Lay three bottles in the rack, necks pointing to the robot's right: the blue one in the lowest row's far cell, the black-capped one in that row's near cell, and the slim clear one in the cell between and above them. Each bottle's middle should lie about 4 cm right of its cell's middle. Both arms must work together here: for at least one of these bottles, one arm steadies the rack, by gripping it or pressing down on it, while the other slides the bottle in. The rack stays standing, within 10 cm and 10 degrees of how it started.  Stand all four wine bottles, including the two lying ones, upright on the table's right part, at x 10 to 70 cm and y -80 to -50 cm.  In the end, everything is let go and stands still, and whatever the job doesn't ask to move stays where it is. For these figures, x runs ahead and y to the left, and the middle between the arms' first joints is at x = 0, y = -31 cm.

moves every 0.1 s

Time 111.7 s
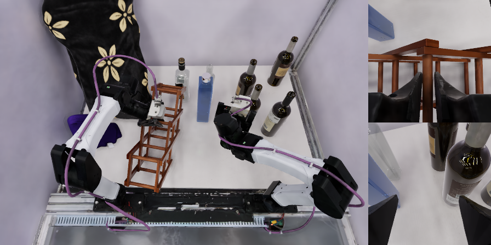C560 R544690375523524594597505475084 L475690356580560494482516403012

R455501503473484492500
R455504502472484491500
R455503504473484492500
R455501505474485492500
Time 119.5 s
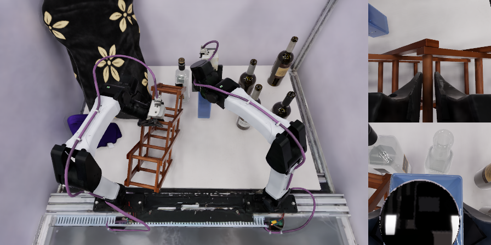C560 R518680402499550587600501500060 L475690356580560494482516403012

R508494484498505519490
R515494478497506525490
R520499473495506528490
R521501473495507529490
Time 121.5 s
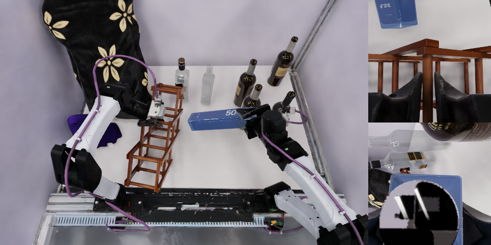C560 R551690366487544589531587461060 L475690356580560494482516403012

R480535499497503539490
R479535501498503539490
R480536501497503535490
R482533501497502530490
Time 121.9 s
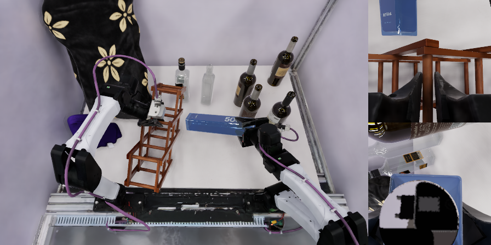C560 R551704364484544588507590456060 L475690356580560494482516403012

R483529501497500526490
R483519502498499521490
R485517499497497516490
R485515496496496513490
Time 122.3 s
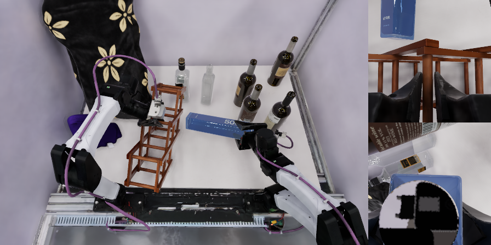C560 R550711365484545588497589454060 L475690356580560494482516403012

R488517495496496511490
R488522493494496510490
R489524492493496509490
R488522492493496508490
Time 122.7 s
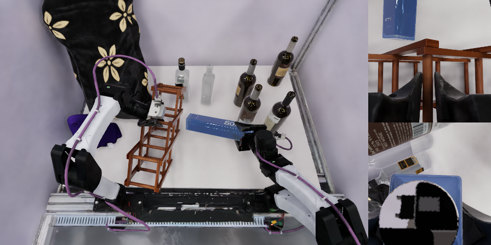C560 R551714364485546587496588453060 L475690356580560494482516403012

R489520492494496508490
R489519493494496508490
R489521492494496508490
R490520492494497508490
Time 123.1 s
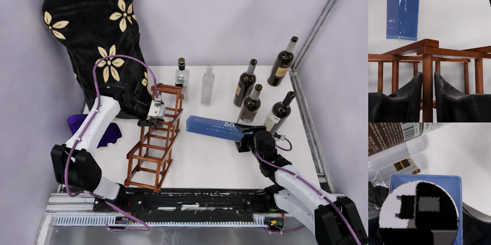C560 R551717364485548586497587451060 L475690356580560494482516403012

R489517493495497509490
R489513494496496509490
R488511494496496509490
R488511494496496509490
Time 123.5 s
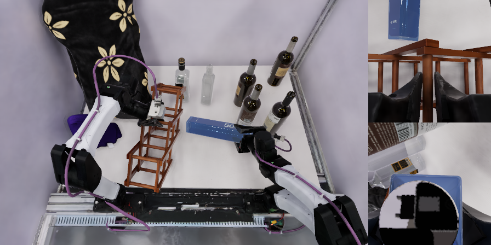C560 R551718363485549586496587450060 L475690356580560494482516403012

R489511494496496509490
R489510495496496508490
R490505496498496507490
R491498498500497506490
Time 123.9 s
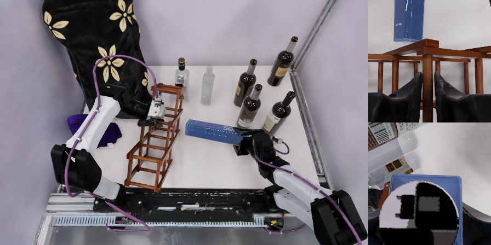C560 R549722362482552584493584446060 L475690356580560494482516403012

R494494500501498504490
R496495501
R498498500
hold
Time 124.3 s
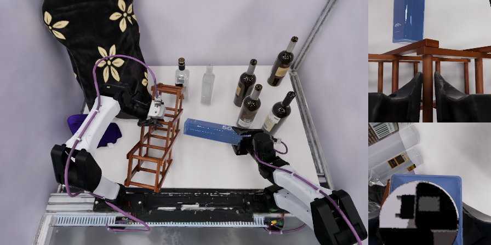C560 R548721362479550584490584447060 L475690356580560494482516403012

hold
hold
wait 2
R498498501501500498490
R496497501502501498490
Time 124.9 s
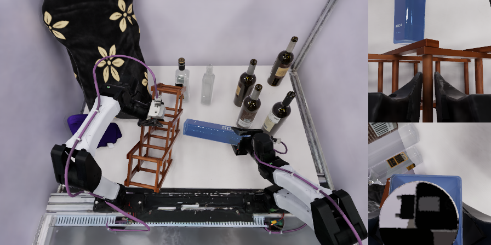C560 R547721361478550584491584447060 L475690356580560494482516403012

R494496502503501497490
R494496504503503497490
R496495506503504498490
R497493509504505498490
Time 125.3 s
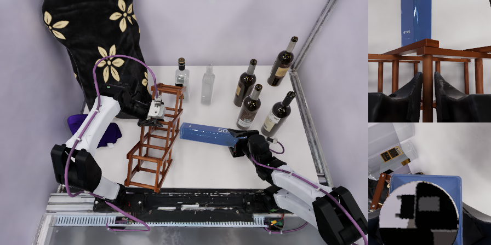C560 R543722360477551583495584447060 L475690356580560494481516403012

R499491510505505499490
R501489511505505500490
R502487511505505501490
R503488511504505501490
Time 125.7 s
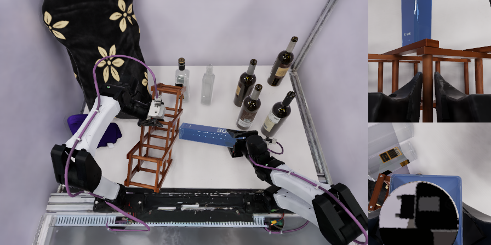C560 R543722360479551583496585447060 L475690356580560494481516403012

R502488510504504501490
R502489510504504501490
R501489509504503501490
R498488509504502502490
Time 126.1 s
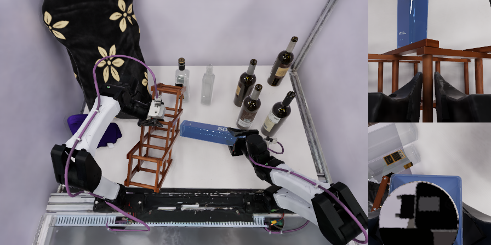C560 R544721362481549585495586449060 L475690356580560494481516403012

R495489507503502502490
R493491505503501502490
R493494504
R495496503
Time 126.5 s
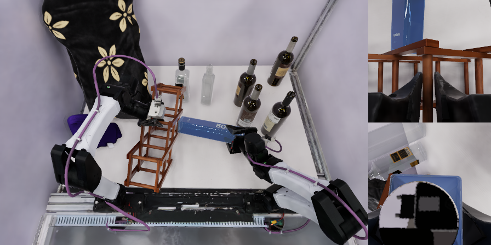C560 R541718363480546586493587452060 L475690356580560494481516403012

R495497503501501501490
R494497504
R494498503
R493498504
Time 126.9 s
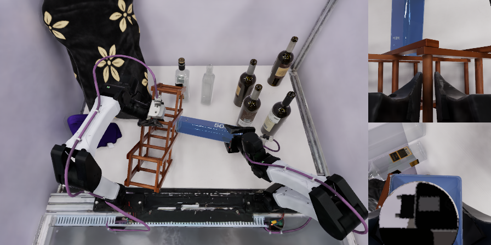C560 R540718364480546586493587452060 L475690356580560494482516403012

R492496504
R492497505
R492498504502501501490
R493498505
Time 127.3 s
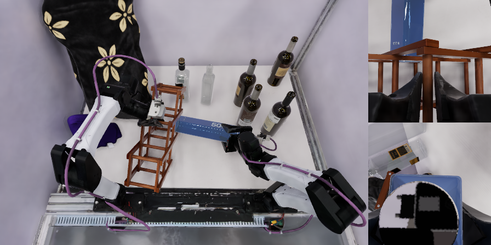C560 R537718365480546586493587452060 L475690356580560494481516403012

R493498505
R494497505
R494497505503501501490
R494498505
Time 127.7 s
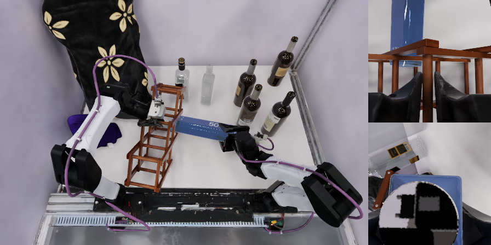C560 R534718366480545587493588452060 L475690356580560494481516403012

R494498505
R493497505
R493497505
R493497506502501501490
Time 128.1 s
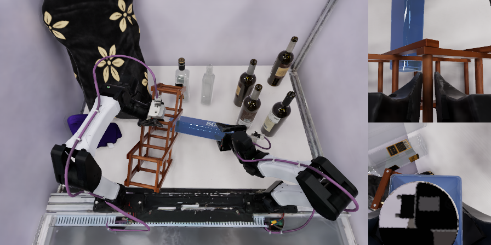C560 R531719367479545587493588453060 L475690356580560494481516403012

R494498505
R495498505
R494497505502501501490
R494497505
